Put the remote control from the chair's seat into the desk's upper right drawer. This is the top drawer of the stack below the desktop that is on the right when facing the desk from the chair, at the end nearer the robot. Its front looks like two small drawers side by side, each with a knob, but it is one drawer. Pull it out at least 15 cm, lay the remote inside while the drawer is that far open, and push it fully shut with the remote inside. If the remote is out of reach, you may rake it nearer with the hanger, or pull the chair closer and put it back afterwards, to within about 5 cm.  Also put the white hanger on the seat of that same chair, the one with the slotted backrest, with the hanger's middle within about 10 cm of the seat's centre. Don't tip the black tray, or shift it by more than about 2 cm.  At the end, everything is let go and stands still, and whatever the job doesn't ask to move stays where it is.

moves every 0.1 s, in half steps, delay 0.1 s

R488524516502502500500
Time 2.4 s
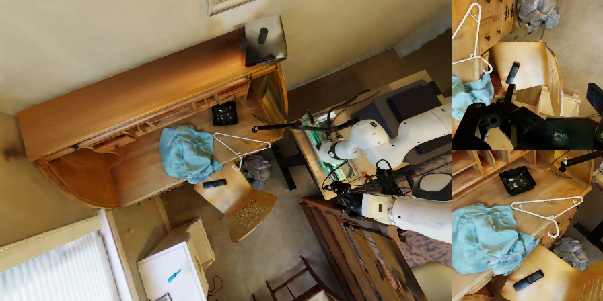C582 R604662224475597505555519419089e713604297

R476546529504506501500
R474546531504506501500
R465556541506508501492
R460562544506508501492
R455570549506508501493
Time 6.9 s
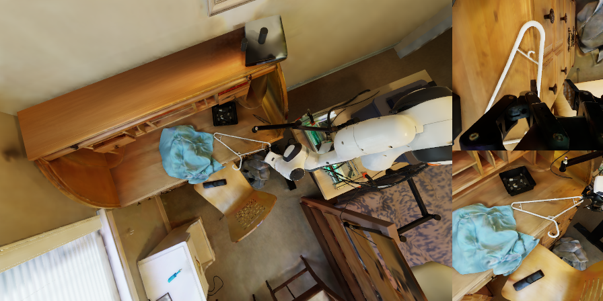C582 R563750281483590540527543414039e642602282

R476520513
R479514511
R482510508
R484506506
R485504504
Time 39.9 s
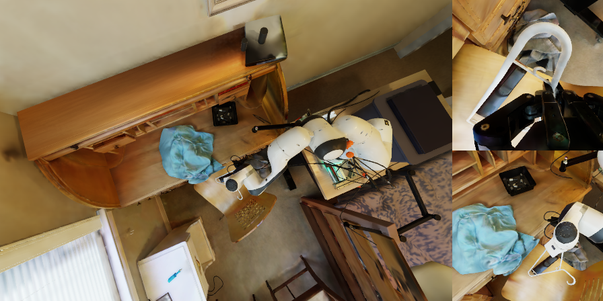C582 R528782242525596513585485449007e598655287

R510578457495510538493
R511576472496508532493
R509576473496508532493
R499576469497510536493
R495568470498508533493e496516448
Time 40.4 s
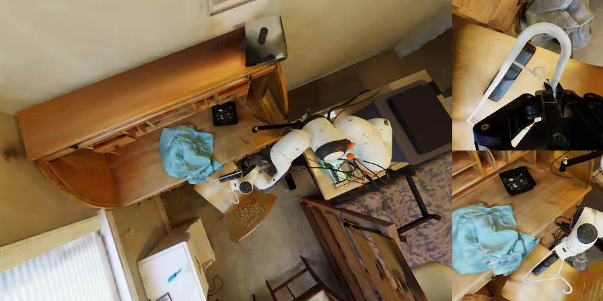C582 R530795235504600508583501444007e598653285

R496574464498508534493
R493580459497508536493
R493572461496506532493
R493580459496506532493
R490586458496508534493
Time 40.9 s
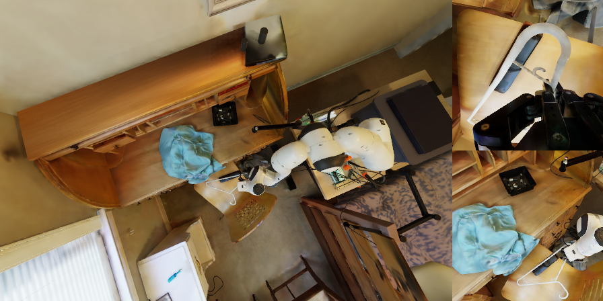C582 R532807230483598506577517439007e598657274

R483582461496508534493
R478590456497506530493
R471598452497504528493
R467598451498502526493
R464606452499498520493
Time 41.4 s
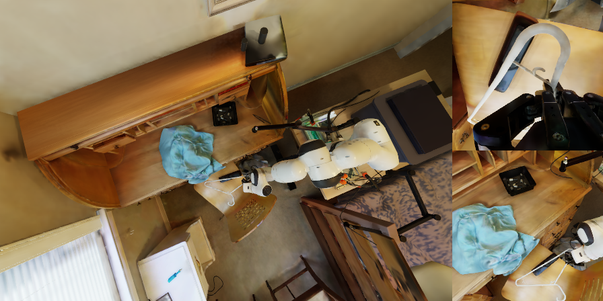C582 R534820226468595506569528433007e600666258

R462612454499496514493
R464588462498496510493
R462586470498496508493
R462586470
R462588470499498504493
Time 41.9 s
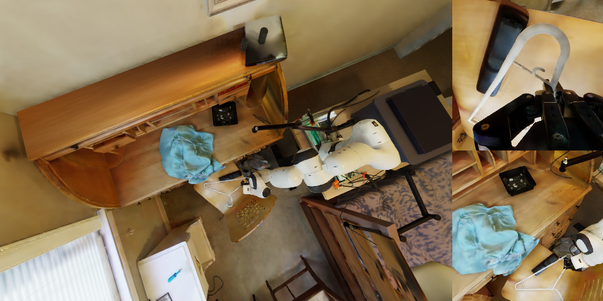C582 R532834221463593506567531433007e601682252

R468590472
R473580475
R476574482502494500493
R480566483502494500493
R481560485502494500493
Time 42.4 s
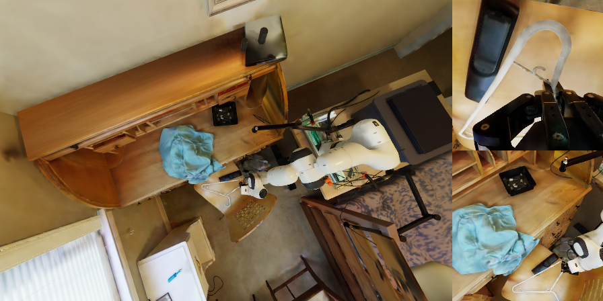C582 R529844219463593506566531431008e602694255

R485554486502492500493
R489552487502492500493
R491548487501494502493
R492548490503494503493
R492546490504494501493
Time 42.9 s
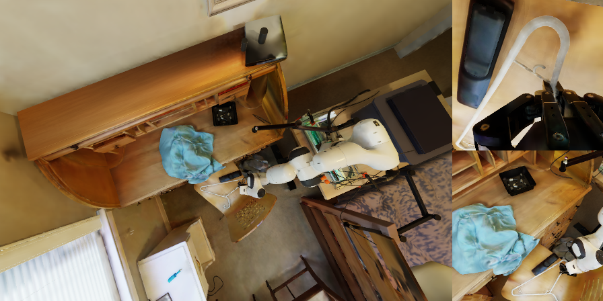C582 R527849218463593505566530431008e604702257

R494544490504494501493
R494536490504494501493
R496532493504494501493
R498526493504494501493
R498524493504494501493
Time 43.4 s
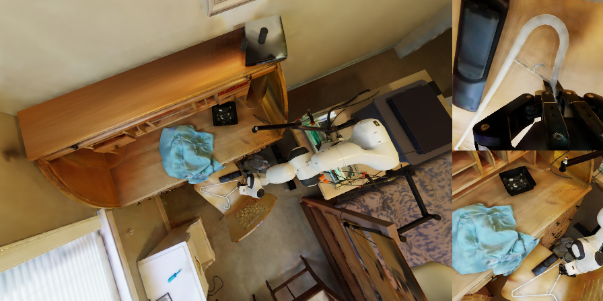C582 R526852217463593505566531431008e605706258

R497522495504494501493
R499522496504494501493
R498520493502494500493
R498516493502494500493
R499512496
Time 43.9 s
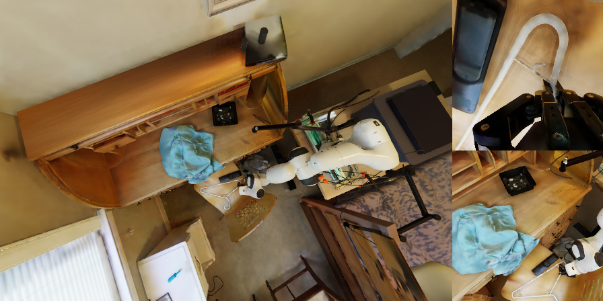C582 R526854217462592506567531433008e606708258

R503512503
R512514509
R518518513
R522520512
R518516511
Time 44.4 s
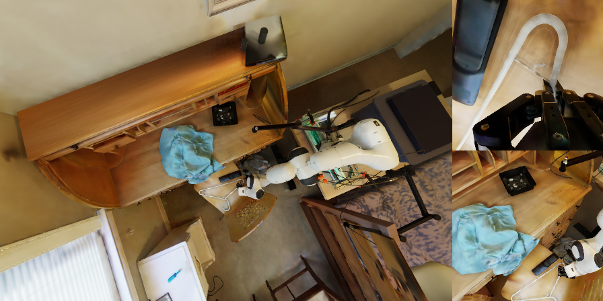C582 R524853215461592505568532434008e607710258

R515512508
R513510505
R511508505
R512508503
R510506502
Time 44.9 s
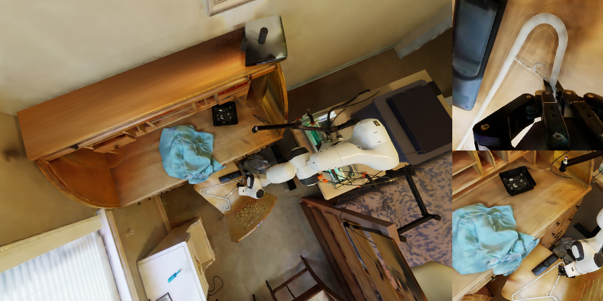C582 R525854216462592505568532434008e607710258

R506504501
hold
hold
hold
R499494498
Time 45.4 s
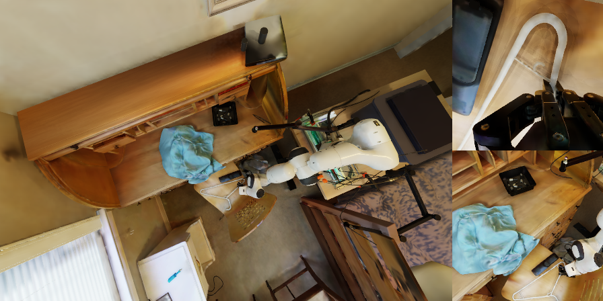C582 R527856217462592506568532433008e607711258

R497492497
R493490494
R489486493
R485484492
R485484492
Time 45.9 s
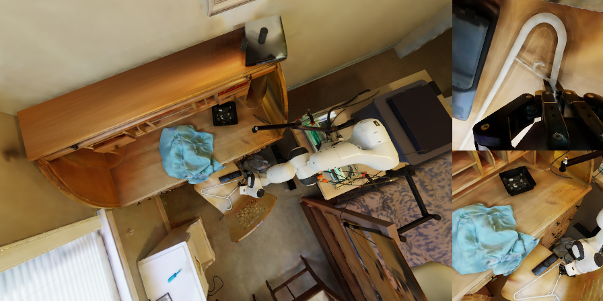C582 R528857218463593506568531433008e607711258

R485484492500500502523
R485484492500500502523
R485484492500500502522
R493486488498500501512
R496490485
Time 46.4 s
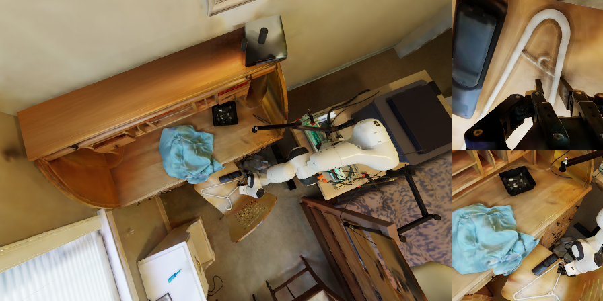C582 R527856218462592507568533434029e607711258

R500500500500500500500
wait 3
R509472504
R517444506
R521410532
R513376555
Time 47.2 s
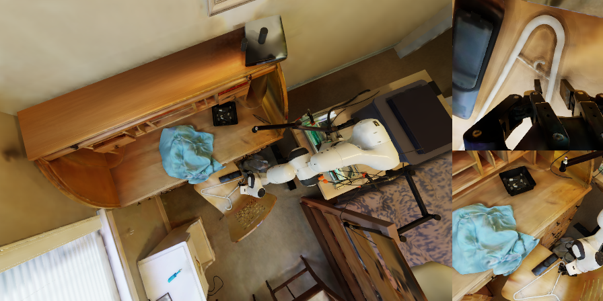C582 R530856219462592506568532435030e606708257

R494368575497514495509
R484370585494524490509
R485396562494522492507
R486426548491528487510
R487448536487534485510
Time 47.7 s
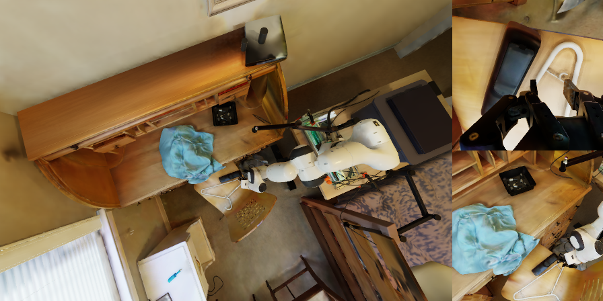C582 R530843232466594509564530429040e600690258

R482462531486540482518
R475464533488538483510
R471464526491528487508
R468462523490522489510
R469462517492520490510
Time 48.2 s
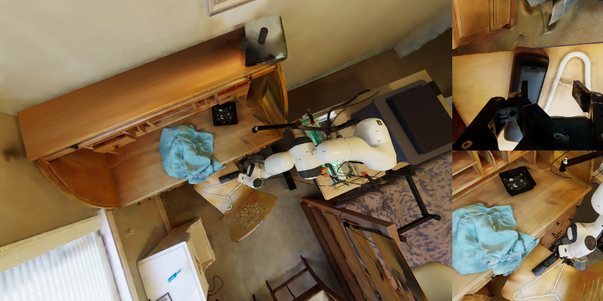C582 R531842239477597509548519414060e597687268

R470462515494518490510
R468464513494518492500
R469464509495512495500
R469466509495512495505
R467466510495512495505
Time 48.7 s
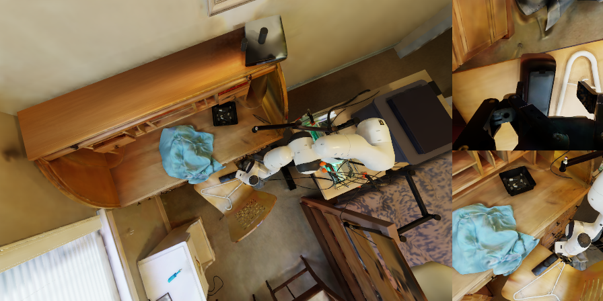C582 R530841243484598508538513408070e596687275

R467468510495512495505
R468468506495508497500
R467468502
R467470500
R470470497
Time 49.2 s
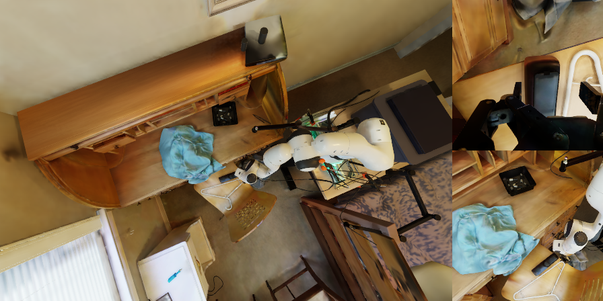C582 R530841245487599507532511406075e596687277

R470472497
R469472499
R475476502
R485484504
R495494503
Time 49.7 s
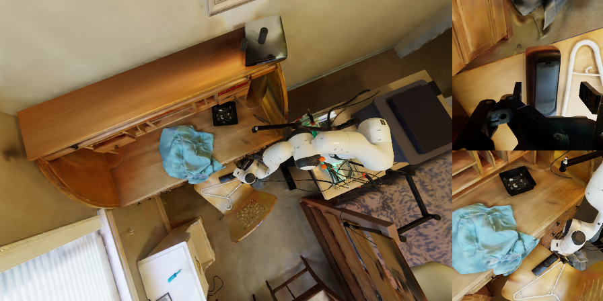C582 R526838244487599506532510406075e596686279

hold
R504504499
R505504497
R505504497
R505504497
R505504497
R502502499
hold
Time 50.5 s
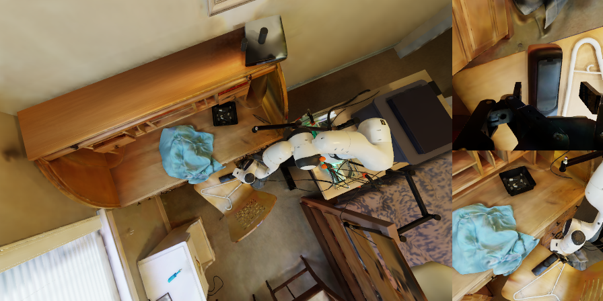C582 R526837244487599506533510406075e596686279

hold
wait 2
R498532501500498500492
R495560505500498500492
R493558504500498500494
R485576504
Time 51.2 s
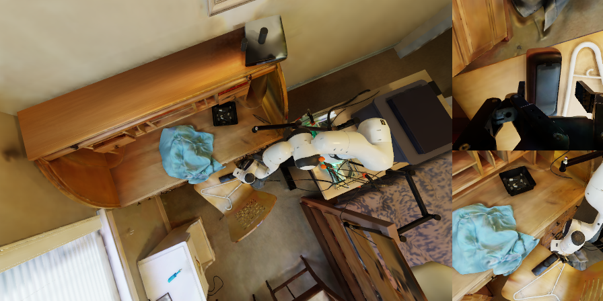C582 R527839244488599506533510406066e596687279

R478588505
R475572502
R473564500
R473554500e528578478
R473542500e526564478
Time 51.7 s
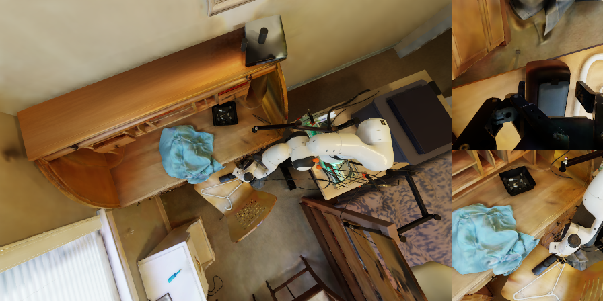C582 R527852246489599505534509406066e599701278

R473534500
R475522500502498507500
R476514505502498507500
R480508507503498505460
R482506508503498505460
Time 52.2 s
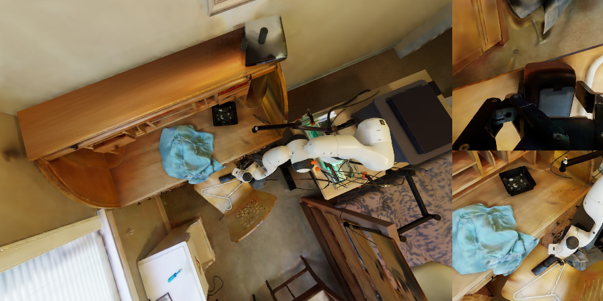C582 R526857245489599505533508406065e601707276

R482504506503498505460
R500500500500500500460
R500500500500500500460
R500500500500500500460
hold
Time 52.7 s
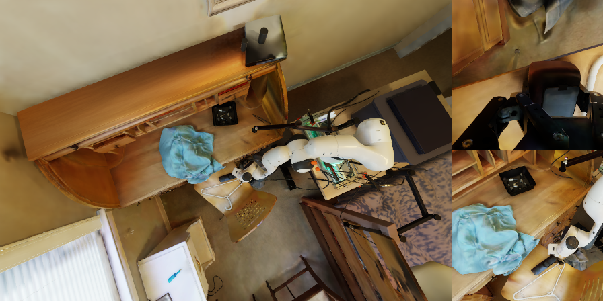C582 R526857245489599505533509406057e601706276

R505476503
R513454505
R520426509
R521404515
R516414518
R514434518
R513458515
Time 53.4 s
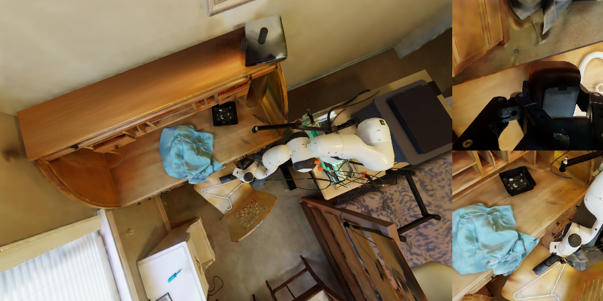C582 R528848245489599505534508406057e598697277

R510474511
R506484510
R504488507
R501490504
R498492501
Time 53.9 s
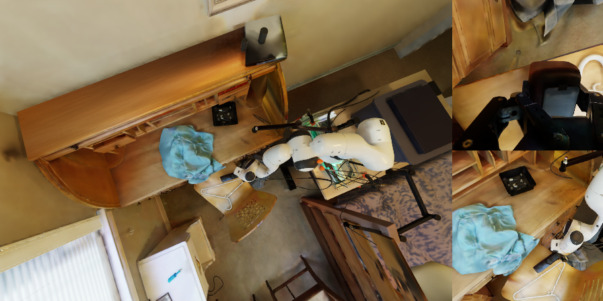C582 R530845247489599505534509406057e596691277

R496496499
R497500497
R497502497
R499504498
R499504498
R499504498
R499504498
R499504498
R499504498
R499504498
R511472497498504500490
R525440498497508497490
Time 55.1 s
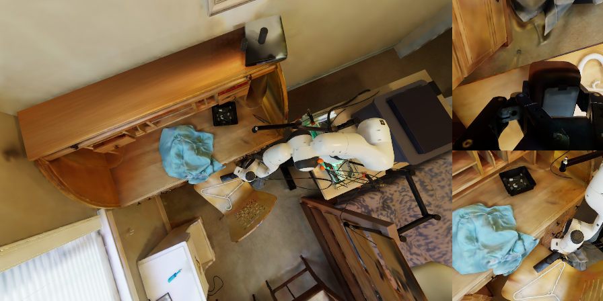C582 R529844247489599505533508406057e596688278

R544396498495514495490
R559358504495516495490
R569332511494518492490
R564366518498514493490
R571362519496514491490
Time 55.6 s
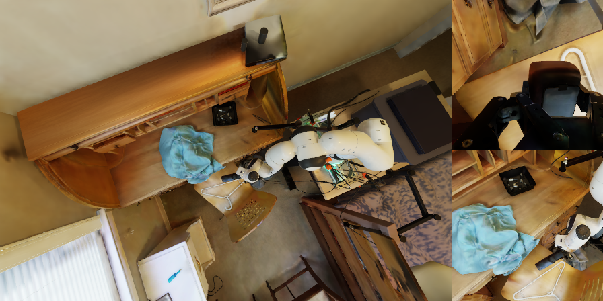C582 R534828244490599502526505403057e595673279

R572358516496516491490
R574344510494520490490
R566328510494524490490
R553366511496518491490
R552362517500520490490e559368521
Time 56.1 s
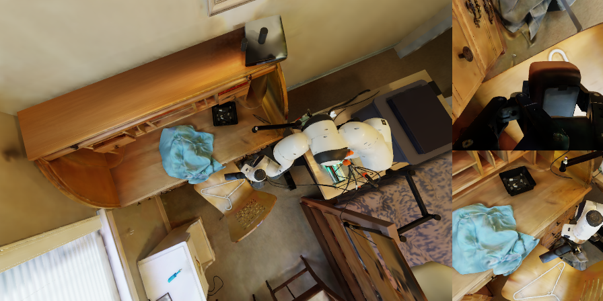C582 R541805244492600499515500401057e600650283

R545358517500522490490e568370519
R540342514500526490490
R534326514502524490490
R530318520504524491490
R523326530504532491490
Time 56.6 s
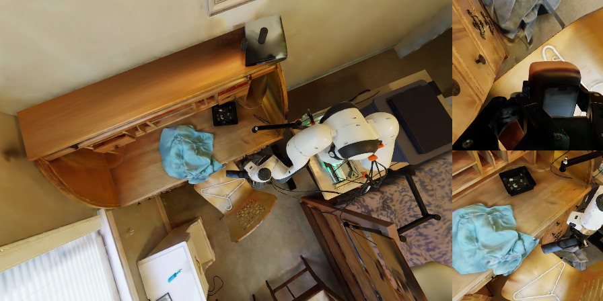C582 R543780244495600498498498400057e610630287

R519340540502538490490
R512380550502544490490
R507416555502548492490
R500456558501552494490
R497482555499554494490
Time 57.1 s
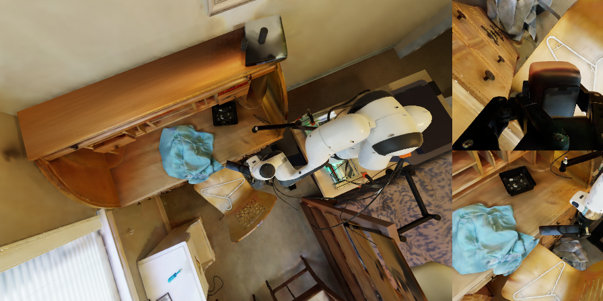C582 R541756251497600500472499404057e623615288

R491494555499556496490
R484496556499556496490
R477494554501556496490
R471492551500556498490
R469492550500556498490
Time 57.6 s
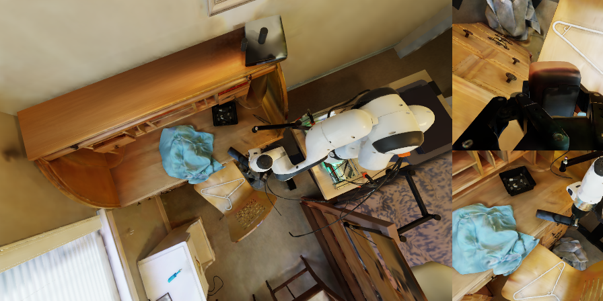C582 R538755261498600501441499420057e624614290

R468494548499556496490
R472518538499550496490
R476536529499540496490e469528490
R481550518497530495490
R485554504497520495490
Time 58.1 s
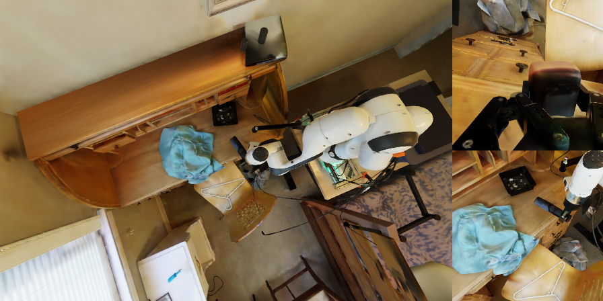C582 R534756271498600503419500442057e622615290

R486548497497512497490
R487542495496506499490
R487532495
R488528497
R488520497
